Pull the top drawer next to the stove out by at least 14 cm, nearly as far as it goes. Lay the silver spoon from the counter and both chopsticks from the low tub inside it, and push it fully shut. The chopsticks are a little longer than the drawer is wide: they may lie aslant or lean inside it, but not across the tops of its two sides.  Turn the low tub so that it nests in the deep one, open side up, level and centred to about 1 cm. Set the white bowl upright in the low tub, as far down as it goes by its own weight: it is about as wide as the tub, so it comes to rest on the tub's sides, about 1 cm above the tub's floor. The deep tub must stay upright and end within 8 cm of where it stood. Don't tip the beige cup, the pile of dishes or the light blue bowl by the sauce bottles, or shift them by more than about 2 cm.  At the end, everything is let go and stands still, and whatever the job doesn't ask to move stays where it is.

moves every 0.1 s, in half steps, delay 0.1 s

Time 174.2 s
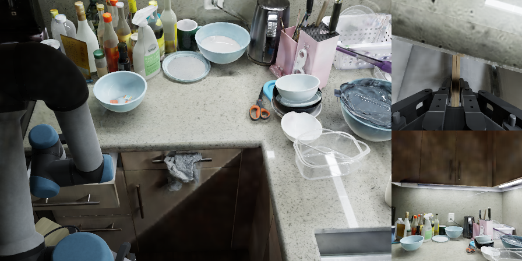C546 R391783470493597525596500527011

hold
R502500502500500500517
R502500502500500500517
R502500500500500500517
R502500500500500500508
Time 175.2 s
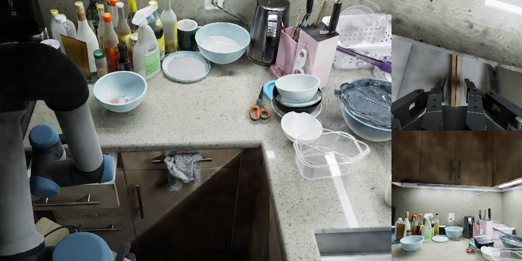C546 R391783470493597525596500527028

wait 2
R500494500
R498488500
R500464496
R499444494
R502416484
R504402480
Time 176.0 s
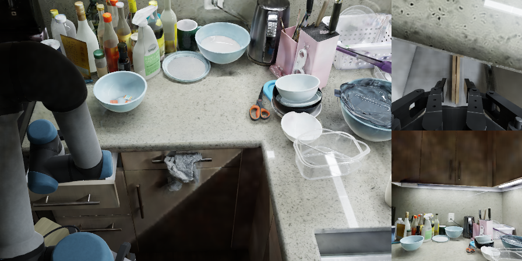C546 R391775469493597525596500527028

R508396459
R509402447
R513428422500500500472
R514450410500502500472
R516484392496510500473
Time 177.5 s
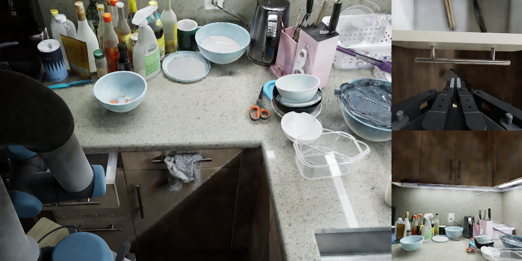C546 R398761431499599515600500504001

R500512498
R500524498498500500499
R500554498494500501499
R500576500490500499499
R500582502490500499499
R499572506492500499499
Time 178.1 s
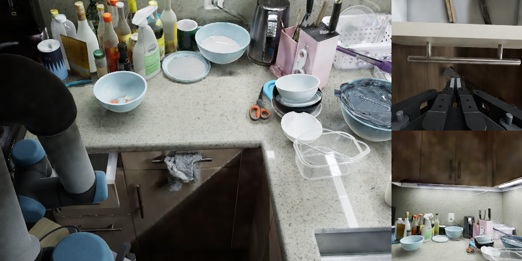C546 R398774431500600510600500505001

R499546516
R498528524
R497508536
R498502542
R498498562504500502499
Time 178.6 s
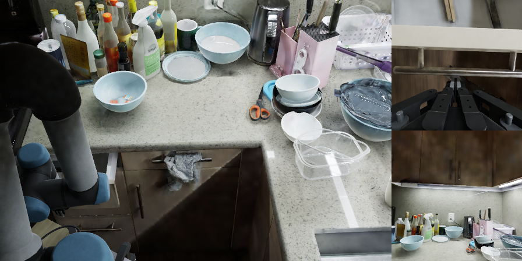C546 R397779438500600509600499505001

R497500575506500501499
R496500591510500501499
R497500595510500501499
R497502595514500501499
R496502591518500500499
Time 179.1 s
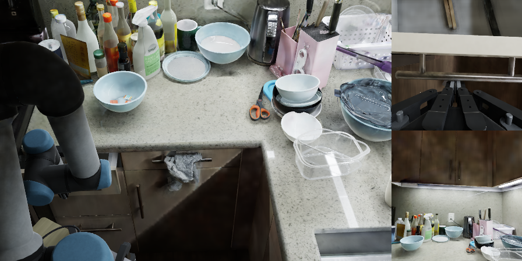C546 R396779455499599515600500505001

R498504583526500502499
R497504577528500501499
R499504572530500501499
R499504570528500501499
R499504556522500502499
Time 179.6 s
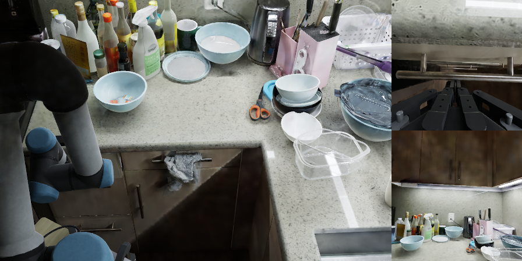C546 R395779471499594535600500505001

R498504544516500501499
R499502530510500501499
R500502524508500501499
R499502516
R501500514
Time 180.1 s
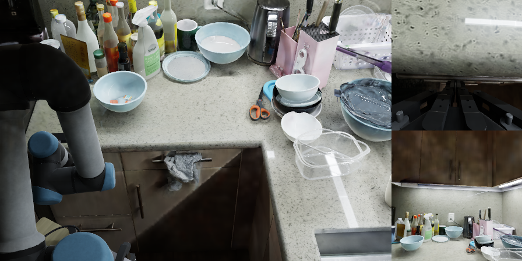C546 R395780478498590543600500505001

R501500508
R501498508
R501498508
R501498508
R501498508
R501498508
R501498508
R501498508
R500490502
R502484498498502500499
R503464486494502499499
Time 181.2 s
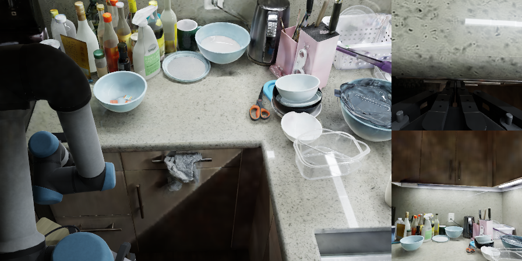C546 R395779477498590543600500505001

R504450476490500499499
R509420467486500499499
R515402466484500499499
R524380476482500500499
R529374483480500500499
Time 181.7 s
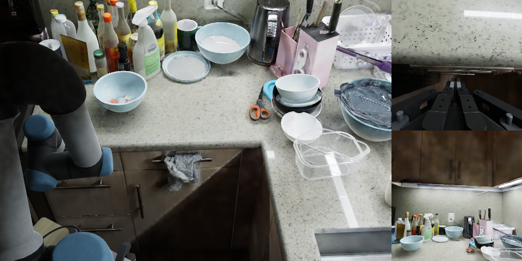C546 R398762471499595532600500505001

R543366492480500500499
R556364495480498498499
R582376496484496498530
R596388493486492499530
R621410489488490499530
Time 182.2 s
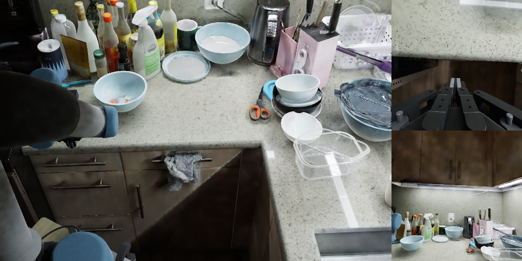C546 R412734468500599517600499507015

R635420485490488499517
R649432482490488497500
R651432482492486499500
R653432482492486499500
R653432482492486499500
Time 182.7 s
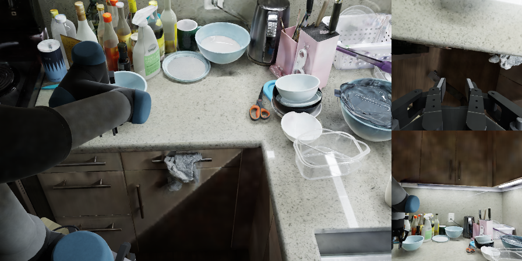C546 R444718464499600508598499518032

R649434482492486497500
R647436480492486497500
R649436480492486497500
R653434480492488497500
R655438480492486497500
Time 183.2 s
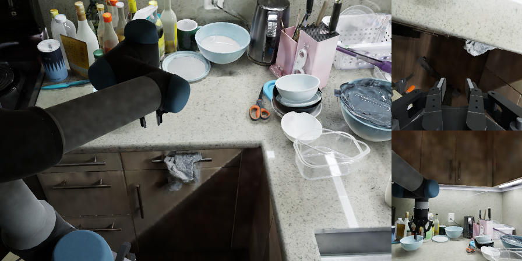C546 R478704459501600501596499529032

R657444479492486499500
R659458479492486499500
R661466479494486499500
R663480479496486498500
R665486481496484498500
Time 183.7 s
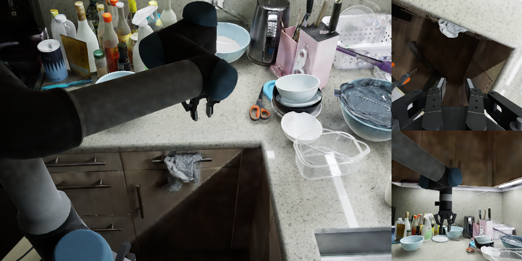C546 R513695454503600496592499539032

R667494480498486498500
R667494480498486500500
R667496478498486500500
R667494478498484500500
R665496479498484498500
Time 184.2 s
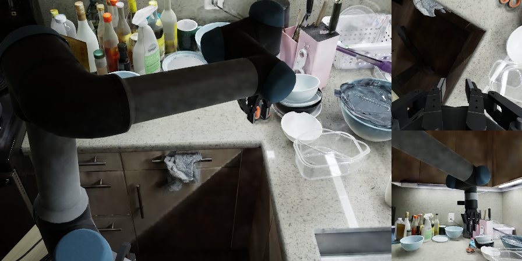C546 R554693449504600494586499551032

R663496479498486500500
R659498481496486500500
R659496479498486500500
R639498481498488498500
R619498483498490498500
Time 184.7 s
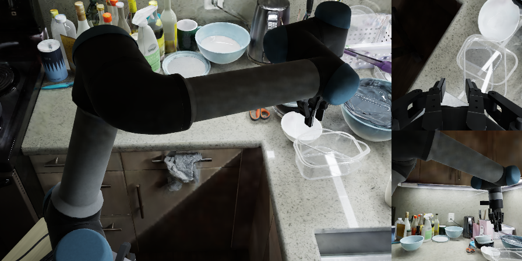C546 R585692446505600493580500560032

R579500489498494500500
R555500491
R524502496
R512504497
R504504498
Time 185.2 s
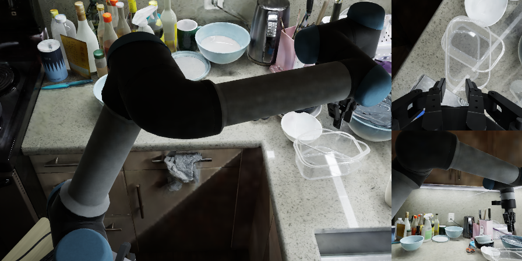C546 R596691444506600492579500562032

R504504500
hold
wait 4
R496508500498498498500
R490518501496500496500
R476544506489500491500
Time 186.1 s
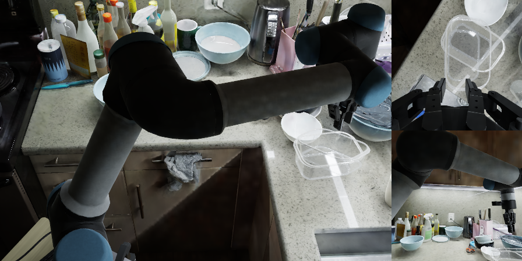C546 R596695444507599491579501562032

R465562511485500487500
R455578514481500486500
R455582512481500486500
R465578507485502487500
R474572502487500489500
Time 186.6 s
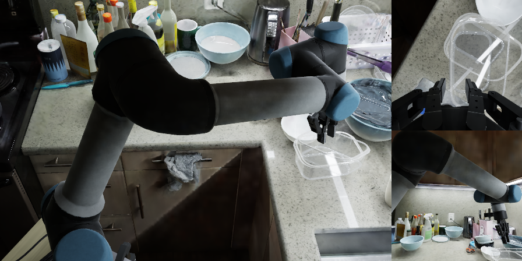C546 R588712446516596478579501561032

R490556497493500495500
R497550492
R501534494
R499524494
R500510498
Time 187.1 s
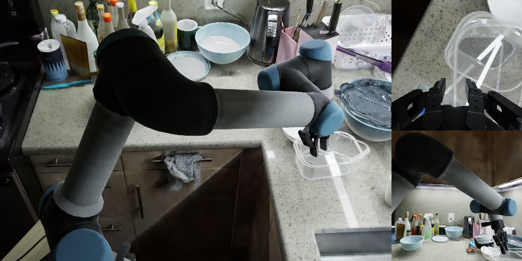C546 R588720445518595476579501561032

R500506498
R498504500
hold
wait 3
R500500500500500498468
R500500500500500498468
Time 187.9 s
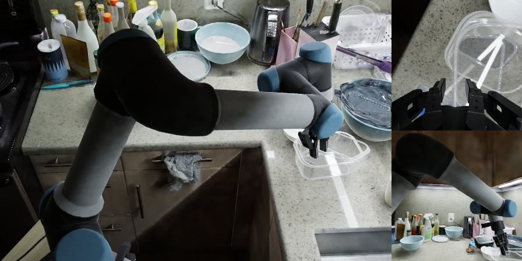C546 R588721445518595476579501561031

R500500500500500500469
R498498500500500500485
R500498500500500500493
R500498500500500500493
R500498500500500500493
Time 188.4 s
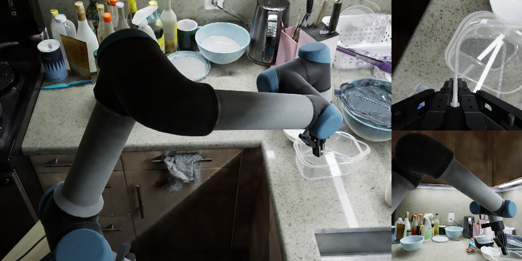C546 R587721445518595475579501561007

hold
hold
hold
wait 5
R502490500504498502493
R502482498508496501493
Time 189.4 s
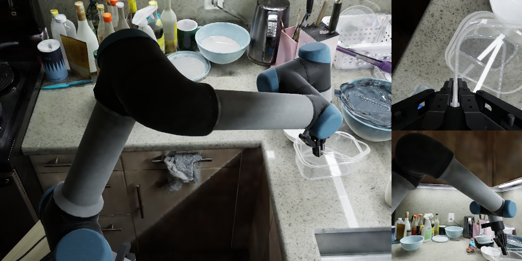C546 R587721445518595476579501561007

R506462495518486504493
R509450493525478508493
R517452492529460513493
R521464492530450515493
R532484495527432514493
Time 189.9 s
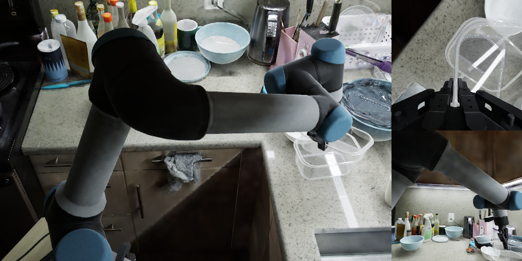C546 R590713444513599497564494577007

R536496499523424514493
R542508502515418511493
R543514506511420507493
R543520508504426504493
R539522508502430502493
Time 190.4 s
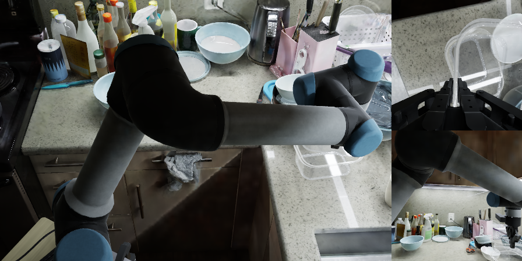C546 R599713445501599514504486599007

R529518505500450502493
R518514504500466500493
R508510501500486500493
R506508499500494500493
R502508500
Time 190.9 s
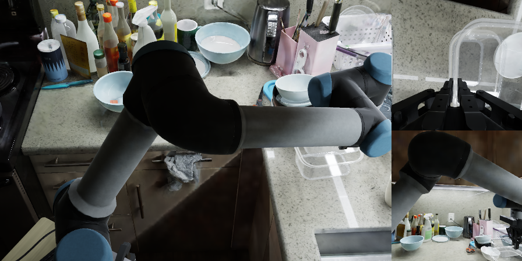C546 R602715446499599514484486598007

R502506500
R500508500
R500508500
R500506500
hold
hold
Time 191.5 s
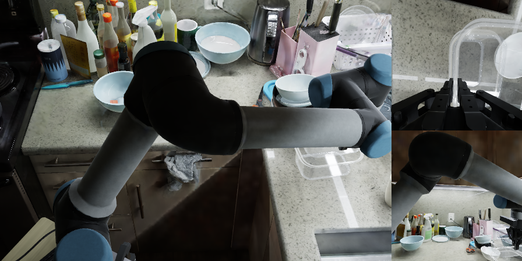C546 R602715446498599514484486598007

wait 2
R500508500
R500516500
R500534498
R500548498
R500552496
R497548494500498500493
